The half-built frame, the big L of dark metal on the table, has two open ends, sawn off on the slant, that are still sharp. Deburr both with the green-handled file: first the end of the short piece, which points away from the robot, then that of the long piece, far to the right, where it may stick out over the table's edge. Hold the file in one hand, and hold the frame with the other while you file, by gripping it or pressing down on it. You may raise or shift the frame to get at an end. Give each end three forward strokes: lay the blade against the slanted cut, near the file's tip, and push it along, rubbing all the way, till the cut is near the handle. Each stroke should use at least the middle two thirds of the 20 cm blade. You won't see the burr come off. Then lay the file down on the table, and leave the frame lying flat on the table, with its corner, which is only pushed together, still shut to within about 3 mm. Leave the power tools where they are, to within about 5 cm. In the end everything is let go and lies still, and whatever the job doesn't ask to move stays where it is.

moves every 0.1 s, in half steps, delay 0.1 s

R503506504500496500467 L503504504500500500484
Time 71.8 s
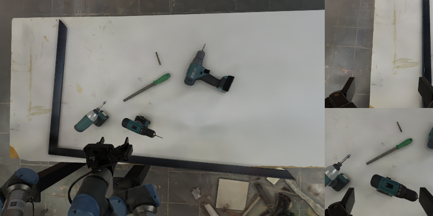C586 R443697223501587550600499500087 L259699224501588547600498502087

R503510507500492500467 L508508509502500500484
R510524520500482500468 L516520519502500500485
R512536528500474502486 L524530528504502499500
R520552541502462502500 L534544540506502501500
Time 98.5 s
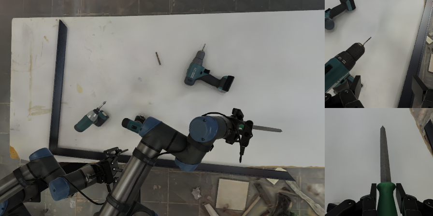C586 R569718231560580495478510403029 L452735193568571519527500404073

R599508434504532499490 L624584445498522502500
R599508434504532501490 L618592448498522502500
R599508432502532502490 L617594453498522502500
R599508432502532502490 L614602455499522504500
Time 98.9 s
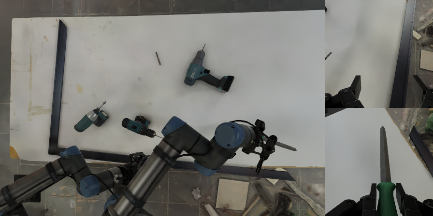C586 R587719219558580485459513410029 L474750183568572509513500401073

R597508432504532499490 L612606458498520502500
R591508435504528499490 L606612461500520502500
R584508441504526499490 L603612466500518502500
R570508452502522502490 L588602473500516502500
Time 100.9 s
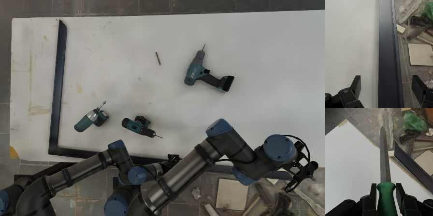C586 R614721200551581471434516427029 L508785172567574494492500400073

L497556484
L498560488
L498552490
L499536496
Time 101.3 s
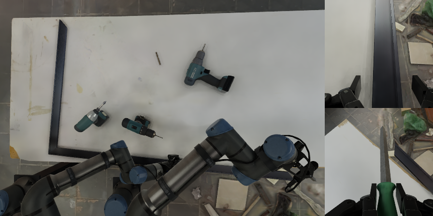C586 R614721200551581471434516427029 L508793170567574494492500400073

L499526496
L500512500
L500506500
hold
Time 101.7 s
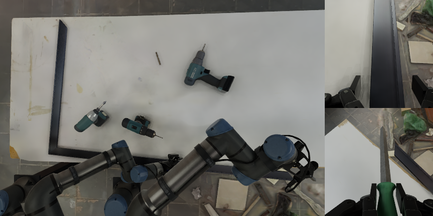C586 R614721200551581471434516427029 L508798169567574494492499400073

hold
L500500500500502500460
L500500500500502500460
L500500500500500500460
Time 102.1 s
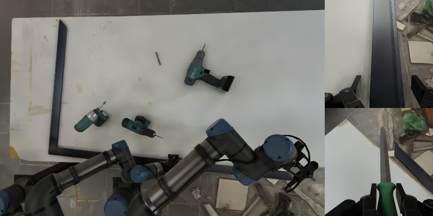C586 R614721200551581471434516427029 L508798169567574494491500400063

L500500500500500500460
L500500500500500500460
L500500498500502500460
L500500500500500500460
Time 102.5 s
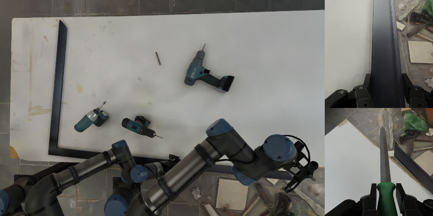C586 R614721200551581471434516427029 L508798169567574494491500400045

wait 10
R502504498 L500494500
R505508495 L500486500
R510518490 L500468500501500496490
R516526487 L500450500500500492490
R520536480498500498490 L500434500500500490490
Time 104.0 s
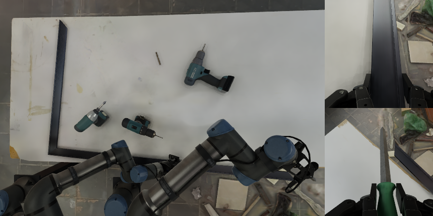C586 R615722199551581471434516427029 L507796169567574494491500400045

R526540477 L498430500500500490490
R524538475 L498430500500500490490
R522532479498502500490 L498436500500500490490
R513524485 L498450502498500492490
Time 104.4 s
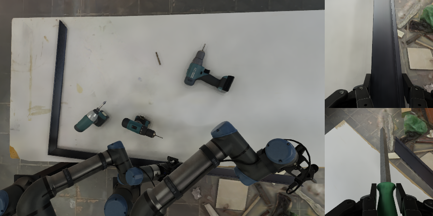C586 R620729195552580470434516427029 L507785169571570494492500400045

R510516490 L498462502
R505506495 L500476502
R502504498 L500484500
L500490500
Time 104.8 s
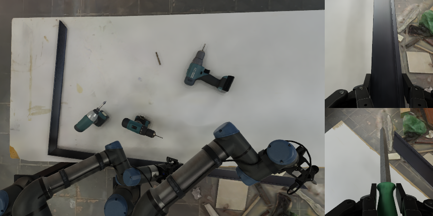C586 R621731193552580469433515427029 L507781169573568493492499400045

L500490500
L502488500
L502488500
L502490500
L502494500
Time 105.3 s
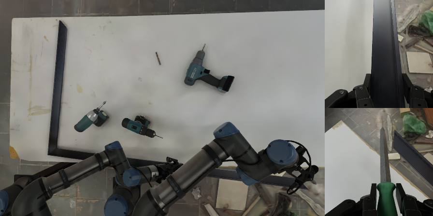C586 R621731193552580469433515427029 L506780169573568493492499400045

hold
hold
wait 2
R495516495
R488534488496498501490
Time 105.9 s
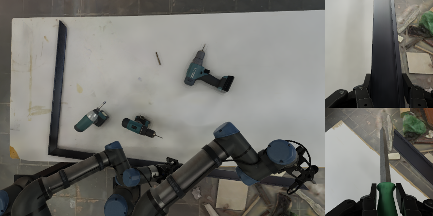C586 R621732193552580469433515427029 L507779169573568494492500400045

R482552483494496501490
R482554481494494501490
R485544487
R488532488496498503490
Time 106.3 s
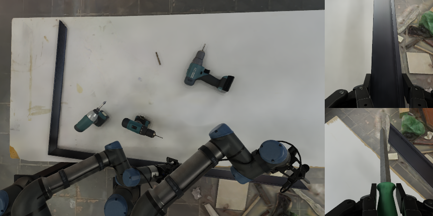C586 R618741190552579468435513425029 L507779169573568494492500400045

R492516489
R493512485
R501512484
R511510482
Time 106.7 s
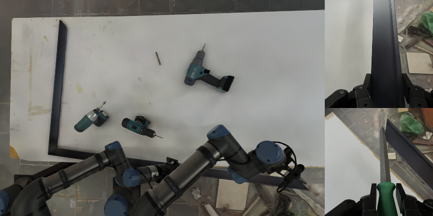C586 R617744188551579467435511425029 L507779169573568493491500400045

R530518474
R544530465
R562540451
R570544443
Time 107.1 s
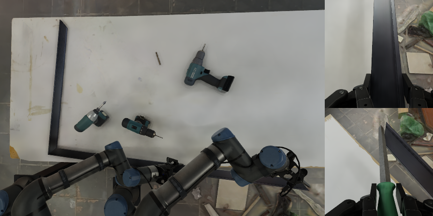C586 R622748183551579467435511425029 L507779169573568493491500400045

R578550438
R580550438
R576550440
R572546441
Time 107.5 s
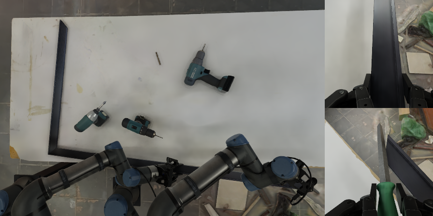C586 R636756172551579467435511425029 L507779169573568493491500400045

R558540452
R549532460
R532522475
R521516482
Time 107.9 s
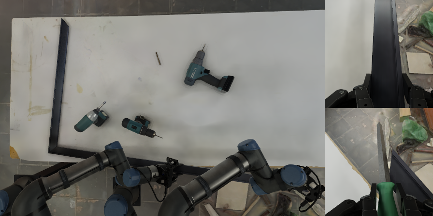C586 R646762164551579467435511425029 L507779169573568493492500400045

R511502502
R507490515
R474466544
R439448565
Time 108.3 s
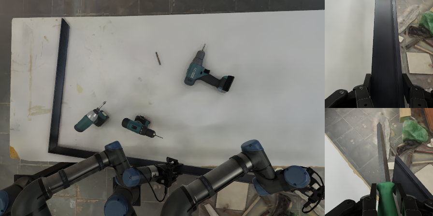C586 R648761165551580467435511425029 L507779169573568494492500400045

R404434584
R395428588
R393434586
R400436581
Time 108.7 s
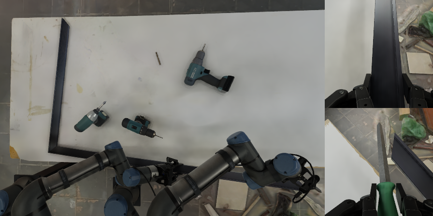C586 R632750179551580467435511425029 L507779169573568494492500400045

R424454560
R445466543
R475484519
R489492508
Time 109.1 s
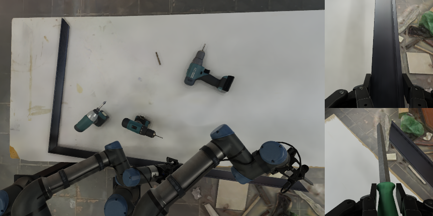C586 R619742189551580467435511425029 L507779169573568494492500400045

R500498500
hold
R497502494504504501490
R494506489509508504490
R493506485509510506490
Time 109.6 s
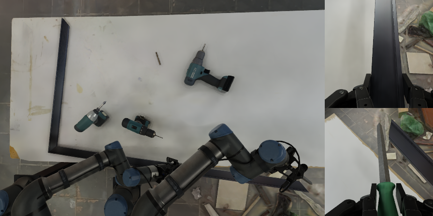C586 R618742189550580468434511426029 L507779169573568493492500400045

R495506487508508509490
R496504489505506503490
R495510487
R501514484
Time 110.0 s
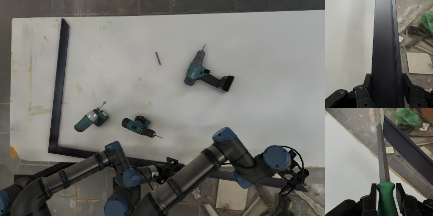C586 R617743187546583469430512429029 L507779169573568493491500400045

R509510484
R529518472
R542530465
R561540449
